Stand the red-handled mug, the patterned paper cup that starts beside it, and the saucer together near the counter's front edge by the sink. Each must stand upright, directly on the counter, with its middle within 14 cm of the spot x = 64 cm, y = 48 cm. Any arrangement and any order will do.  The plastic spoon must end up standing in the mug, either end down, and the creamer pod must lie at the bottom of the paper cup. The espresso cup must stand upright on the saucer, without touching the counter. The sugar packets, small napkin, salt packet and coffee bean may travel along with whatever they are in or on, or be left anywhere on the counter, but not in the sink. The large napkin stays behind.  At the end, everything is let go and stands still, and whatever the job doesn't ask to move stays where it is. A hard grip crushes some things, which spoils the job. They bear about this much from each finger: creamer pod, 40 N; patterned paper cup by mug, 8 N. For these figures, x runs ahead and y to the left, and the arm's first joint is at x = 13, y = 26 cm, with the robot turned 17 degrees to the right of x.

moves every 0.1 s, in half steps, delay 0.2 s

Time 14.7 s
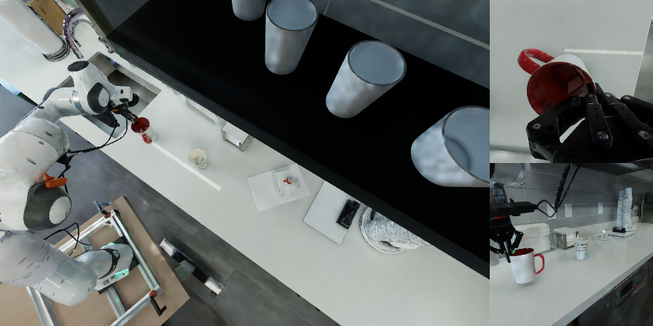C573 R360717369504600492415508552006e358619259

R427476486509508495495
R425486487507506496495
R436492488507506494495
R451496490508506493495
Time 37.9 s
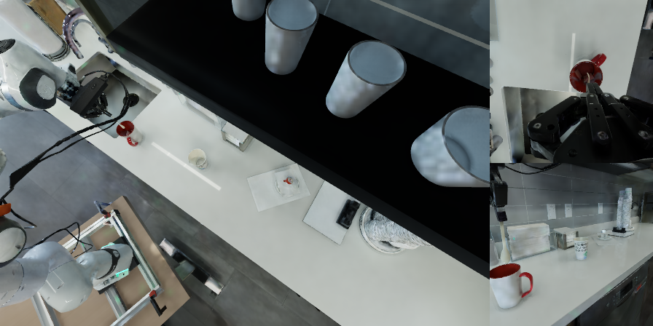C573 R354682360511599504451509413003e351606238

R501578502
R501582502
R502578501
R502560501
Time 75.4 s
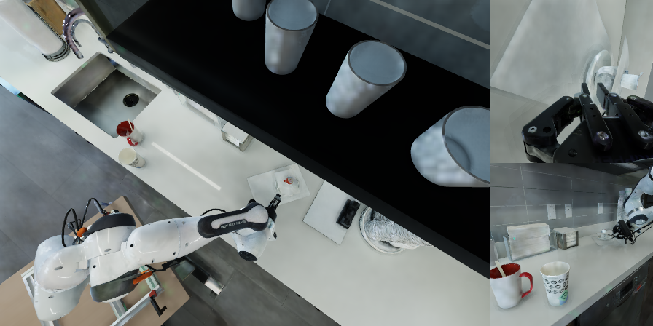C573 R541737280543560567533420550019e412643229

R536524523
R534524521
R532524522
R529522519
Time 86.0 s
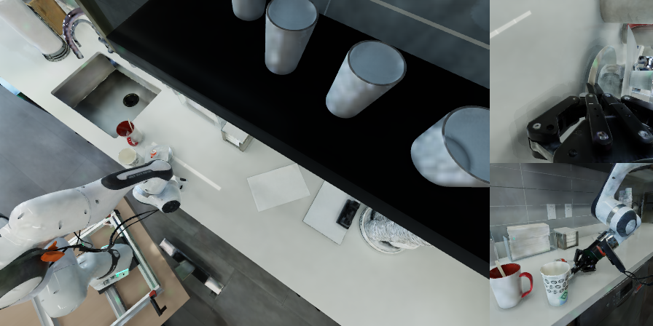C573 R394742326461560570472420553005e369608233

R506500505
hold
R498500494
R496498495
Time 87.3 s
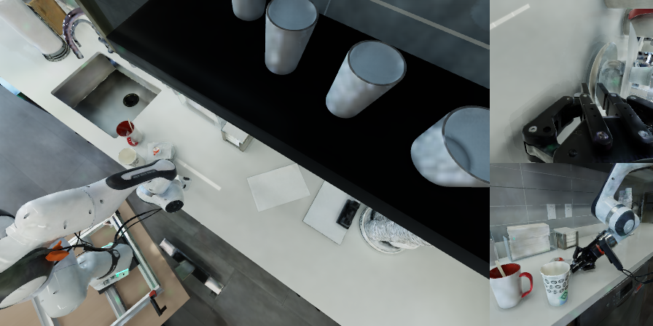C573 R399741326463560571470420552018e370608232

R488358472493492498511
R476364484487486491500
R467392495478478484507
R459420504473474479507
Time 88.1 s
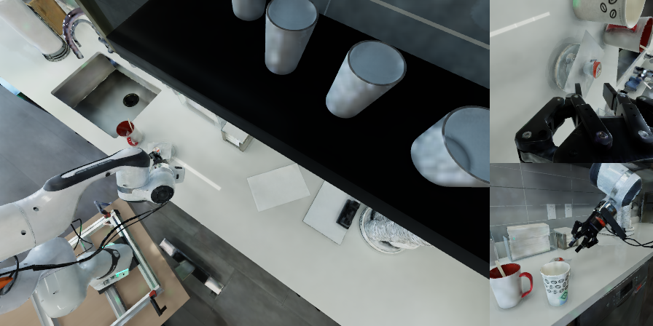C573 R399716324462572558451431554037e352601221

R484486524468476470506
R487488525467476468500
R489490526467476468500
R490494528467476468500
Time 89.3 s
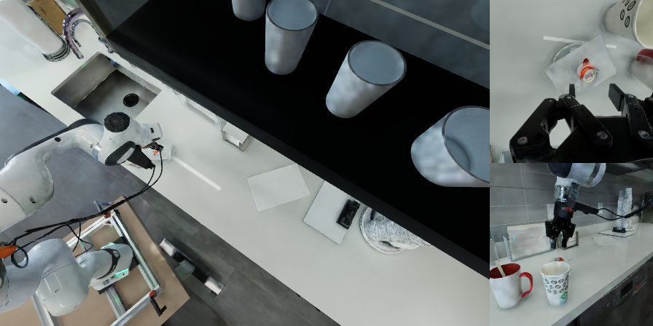C573 R391714337488598515410482541053e352603227

R504492499479494485500
R504492501478492484500
R501492502478492484500
R504492499482498489500
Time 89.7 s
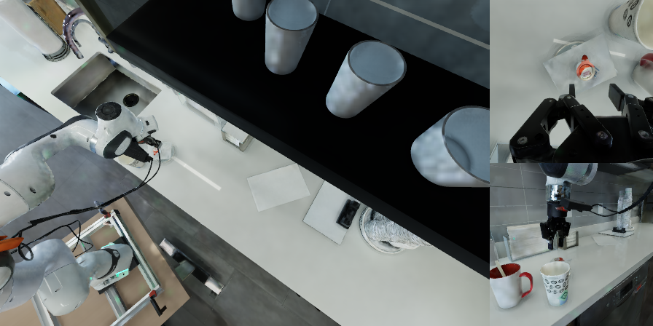C573 R390714339494599508407491535053e354603230

R508492493487502491500
R513492488488506495500
R516492483490506495500
R514490483490506495500
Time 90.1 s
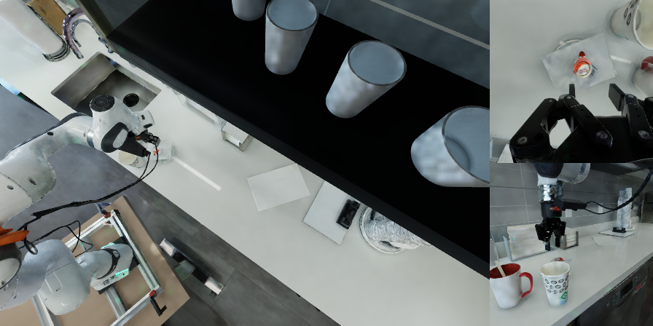C573 R388714341498600504405496531053e355604232

R514490483490506495500
R511492486493506496500
R508494491495504497500
R505498494
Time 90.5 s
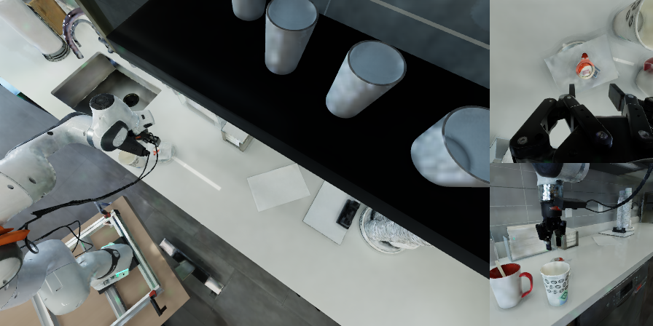C573 R389713340499600501405499532053e355604232

R503500495
hold
hold
hold
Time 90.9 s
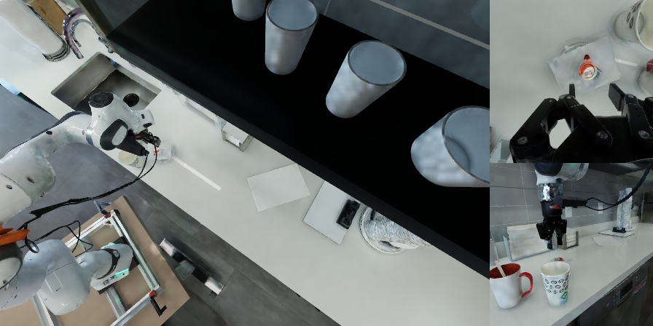C573 R390713339500600500406500534053e355604232

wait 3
R496516493
R492530488
R491544484
R492548486
R493546492
R496540493
R497532497
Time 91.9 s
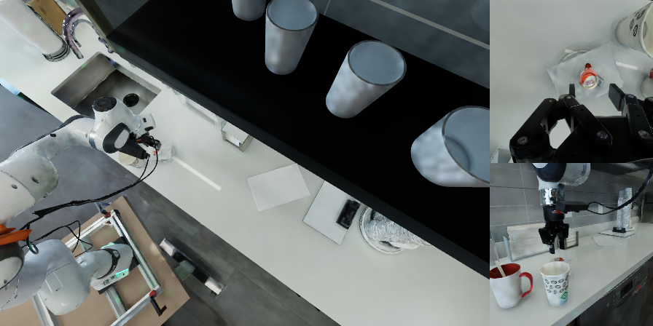C573 R389717336499600498406500533053e356605233

R498526501
R499524502
R499524504
R499526504
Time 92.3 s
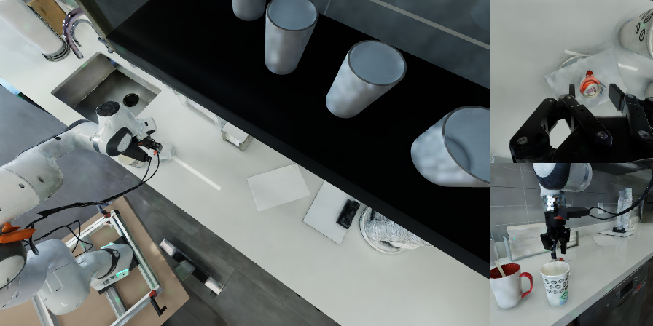C573 R388722335499600498406500533053e356605233

R499522504
R499516504
R500510506
R500506506
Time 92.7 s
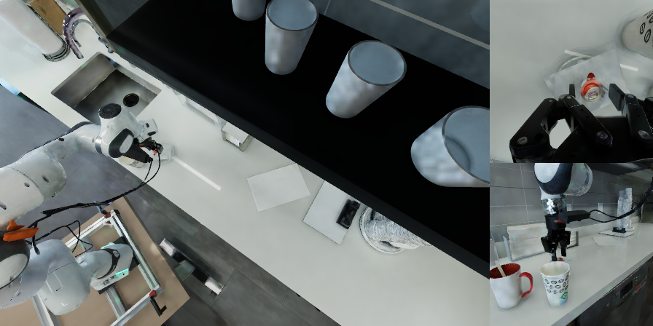C573 R388724335499600498406500533053e357605234

R500504506
R499504504
hold
hold
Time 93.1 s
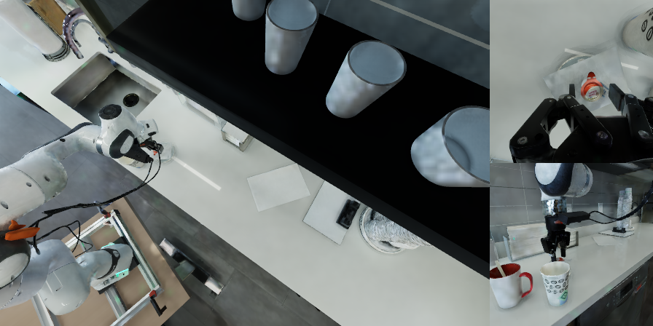C573 R389725335500600499406500533053e357605234

hold
hold
hold
R499498498500500500460
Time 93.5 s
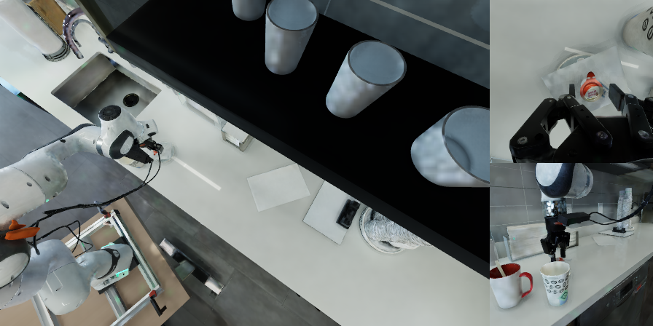C573 R388726336500600500406500533053e357605234

R499498498500500500460
R499498498500500500460
R499498498500500500460
R499498498500500500469
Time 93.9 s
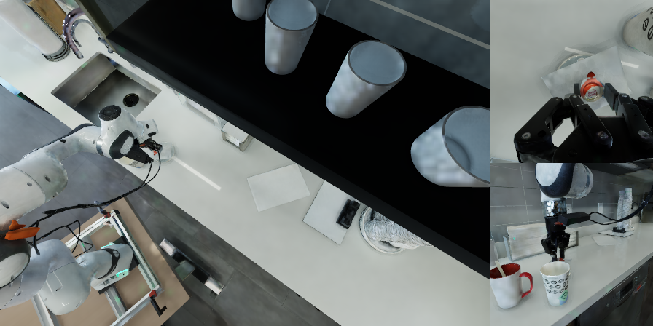C573 R388726336500600500406500533036e357605234

R499498498500500500469
R499498498500500500469
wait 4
R499480498
R500462500
R499436498
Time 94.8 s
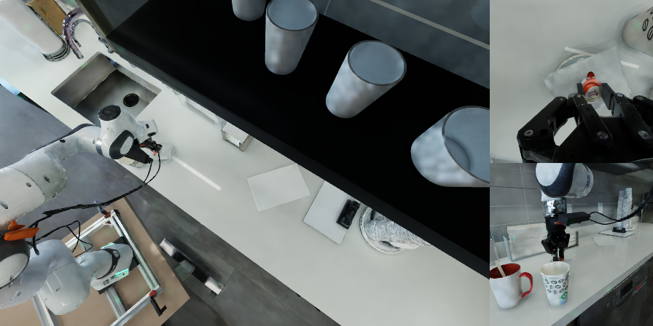C573 R389725336500600500406500533031e357605234

R497414497
R474402491
R452400485497498505490
R424430477498496507490
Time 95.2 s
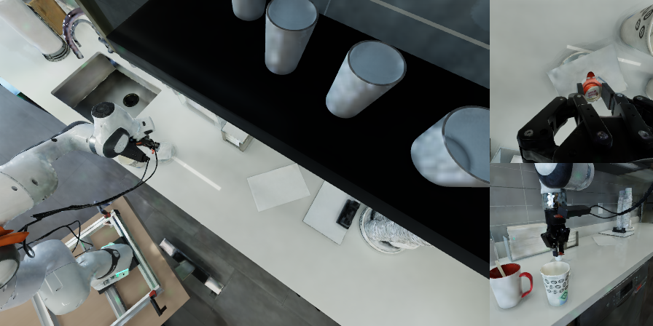C573 R389718335502600501406502535031e353604231

R406458472498496507490
R398484466497496505490
R403498460497496505490
R413502461
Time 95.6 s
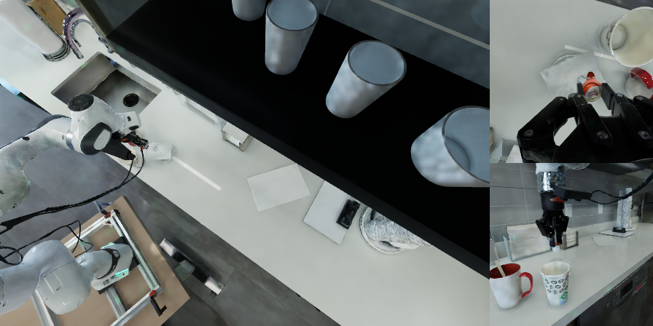C573 R380707334502600501406501534031e346601225

R428500467
R440498474
R453498481
R458500485
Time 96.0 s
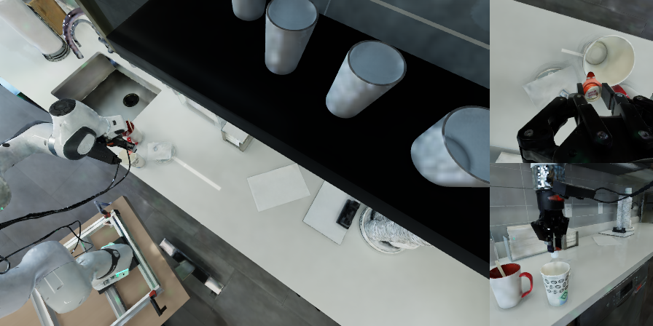C573 R368707329501600501405501533031e340600219

R463500488
R466500491
R469500493
R469500495
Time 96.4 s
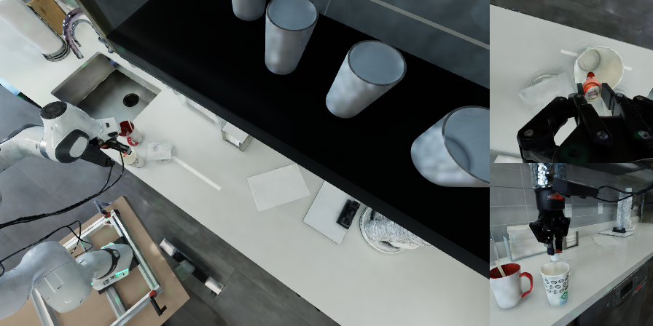C573 R363707327501600500406501533031e337600217

R469500495
R472498496
R477498499
R481498499
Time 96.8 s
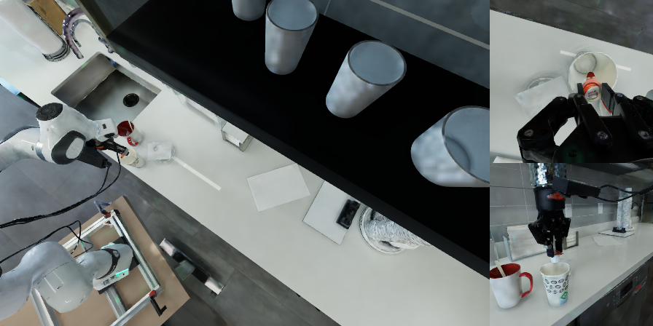C573 R361707326501600500406501533031e336600215

R485500500
R486500502
R486500502
R486500502
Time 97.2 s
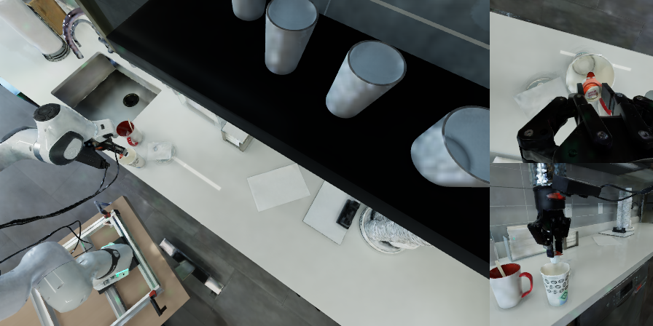C573 R360707325502600500406501533031e335600215

R490500501
R494500502
hold
hold
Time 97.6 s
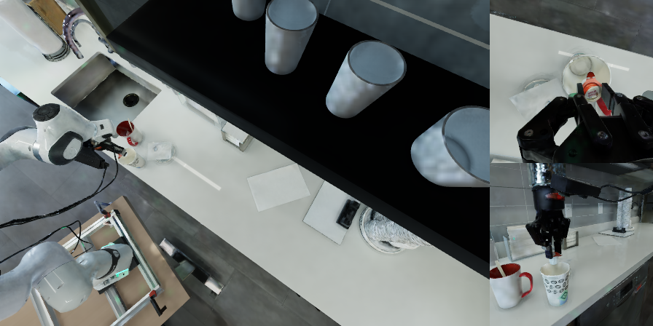C573 R358707325500600501406500533031e335600215

R504498499
R504498499
hold
hold
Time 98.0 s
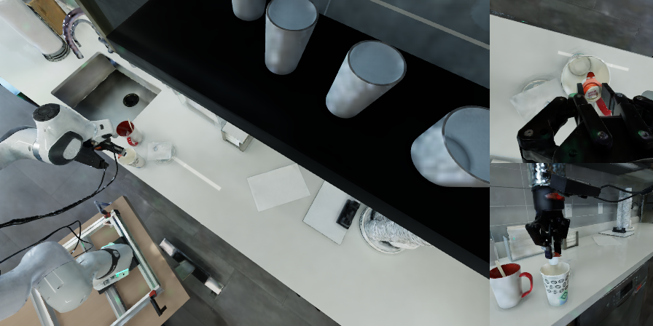C573 R358707325500600501406500533031e335600215

hold
R499496502
R499498502
R501498502
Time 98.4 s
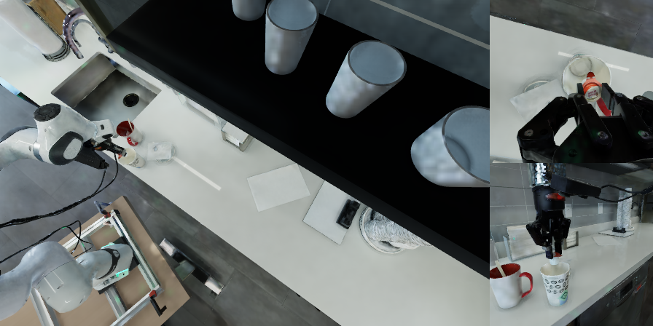C573 R358707325500600500406500534031e335600215

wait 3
R500518500
R500536500
R500556500
R502572501
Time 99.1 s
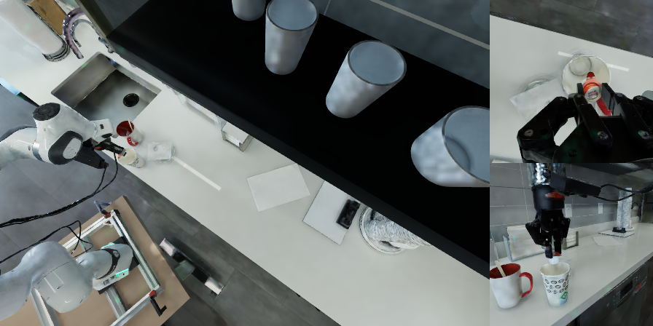C573 R358707325500600500406500533031e335600215

R506562505
R506558507
R506554507
R506542507503500495490
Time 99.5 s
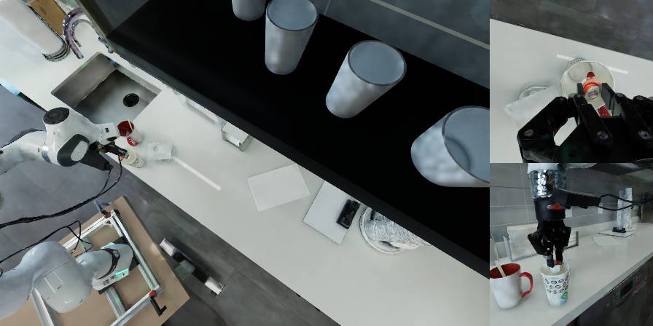C573 R357714325498600499406498533031e337600218

R508542506502500493490
R508540506502500493490
R508540506503500495490
R506534505503500495490
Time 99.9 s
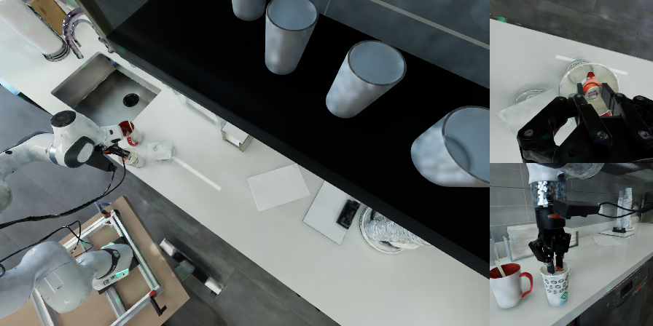C573 R357718325497600498406498533031e339601220

R507534504503502495490
R507532504505502494490
R506534505505502494490
R506536505504500493490
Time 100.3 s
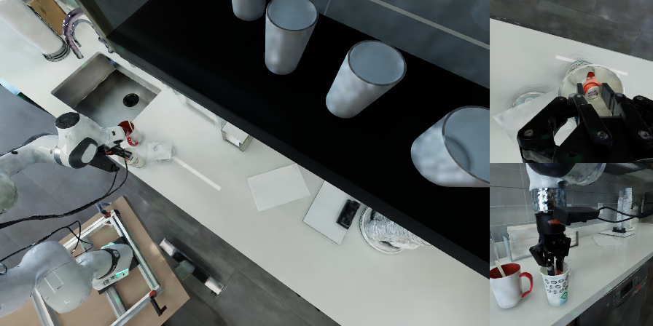C573 R357721325497600498406498533031e340601222

R505532503502500493490
R505526503503500495490
R506520505
R506516505505500494490
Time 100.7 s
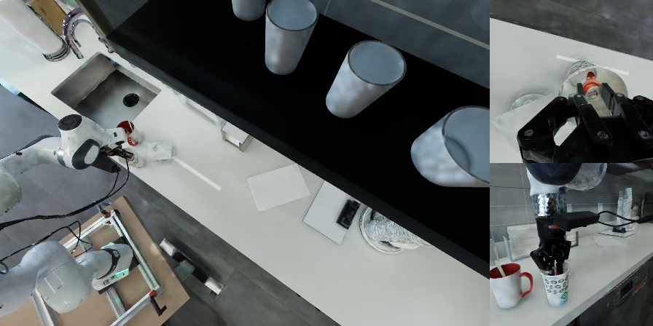C573 R357724325498600498406498533031e341601223

R506514505505500494490
R505514503503500495490
R502514501
R501510502
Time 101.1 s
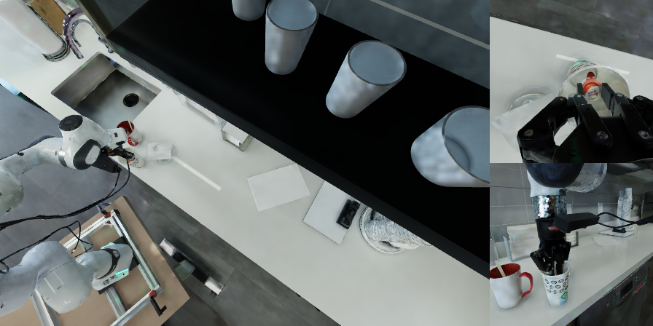C573 R358725325498600499406499533031e342601223

R499506502
hold
hold
hold
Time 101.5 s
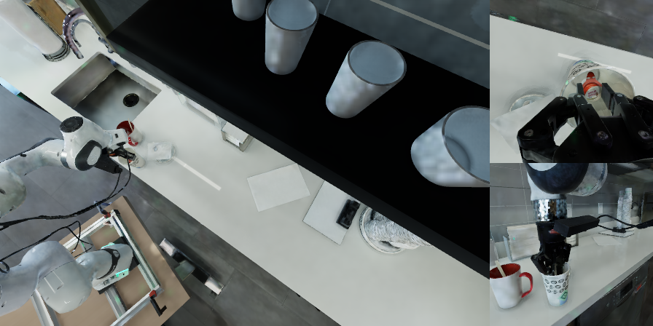C573 R358727325500600500406500533031e342601224

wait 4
R500498500500500500514
R500498500500500500506
R502498499500500500506
hold
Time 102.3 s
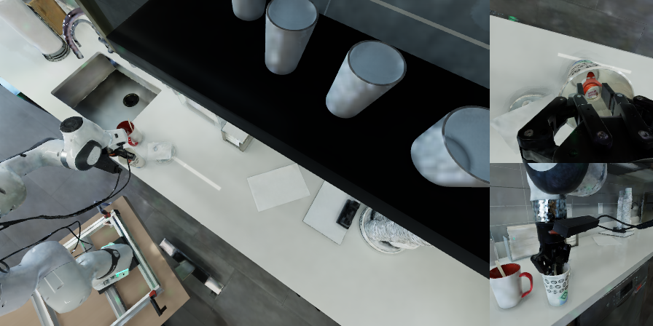C573 R358727325500600500406500533034e342601224

hold
hold
hold
hold
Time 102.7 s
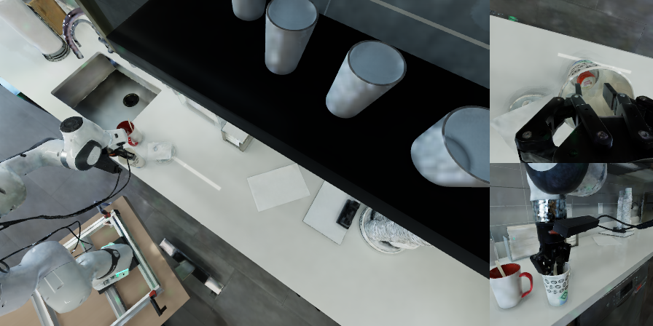C573 R358727326500600500406500533037e342601224

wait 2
R500478500
R500460500
R498440499
R496426495
R495412485499500502508
R497402476499498502508
R501392462499498504523
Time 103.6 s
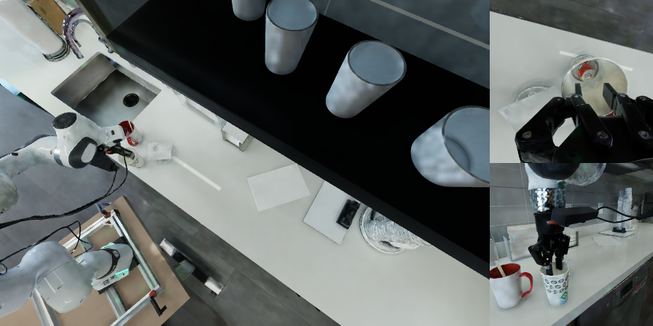C573 R359719327502600501406501534038e339601221

R504386451497496505517
R506382442497496505531
R507382439499496504522
R502396445499496504524
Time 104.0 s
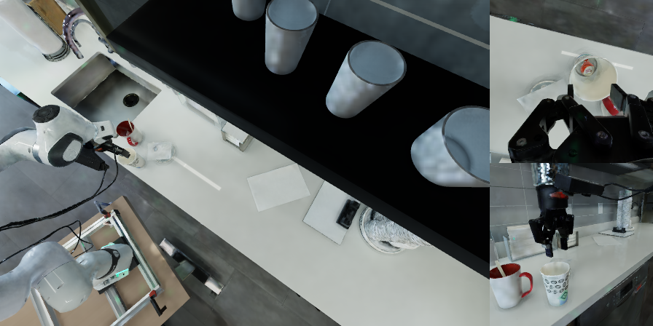C573 R361704323502600500406502535060e333600212

R500412452500494506515
R494446466498494507508
R492474479498494507500
R489494491498494507500
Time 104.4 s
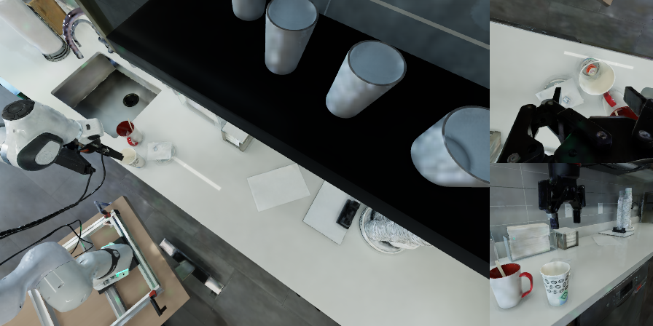C573 R363688315503600501407503536088e327601202

R489504497498494509500
R489506497497496509500
R489506497497496509500
R491506498498496507500
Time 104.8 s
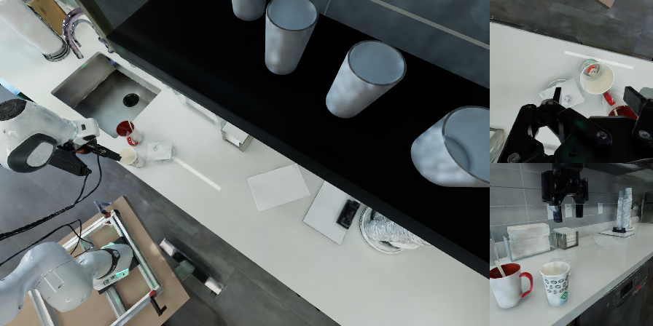C573 R363686314503600501406503535088e325602200

R496504501
hold
hold
hold
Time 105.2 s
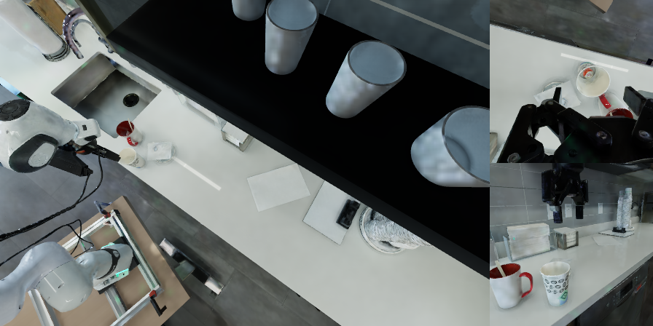C573 R362686313500600500406500533088e326602200

hold
R502496501
R502496501
hold
hold
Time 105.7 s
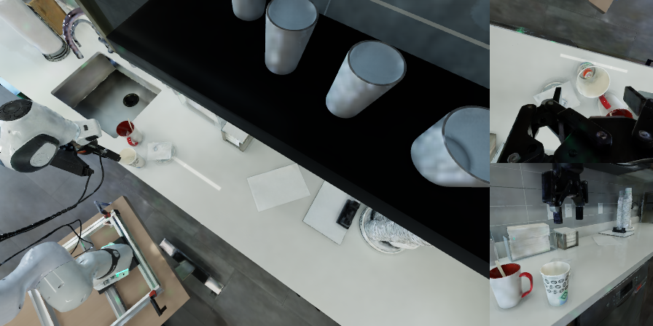C573 R362687314499600500406500533088e326601200

hold
hold
hold
hold
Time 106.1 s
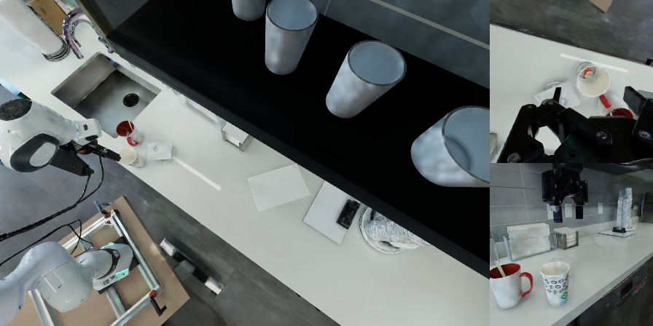C573 R362686314499600500406499533088e326601200

hold
hold
hold
hold
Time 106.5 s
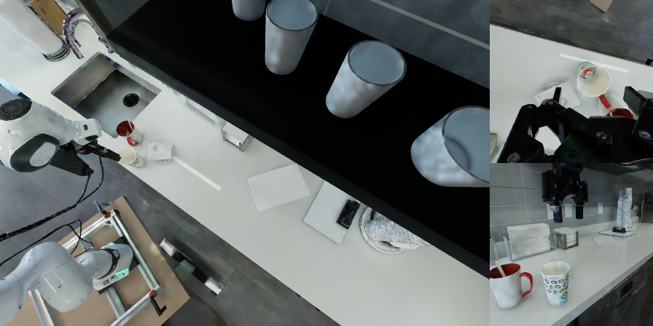C573 R362686314499600500406500533088e326601201

hold
hold
hold
hold
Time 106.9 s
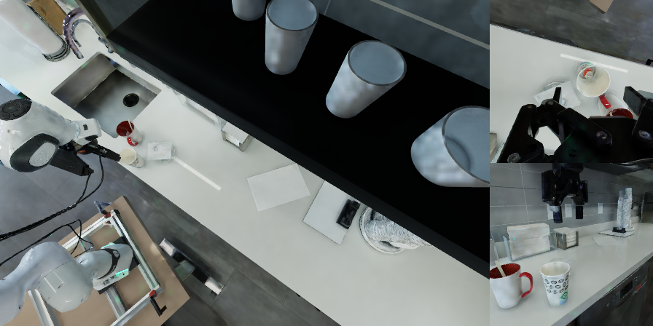C573 R362686314500600500406500533088e326602201

hold
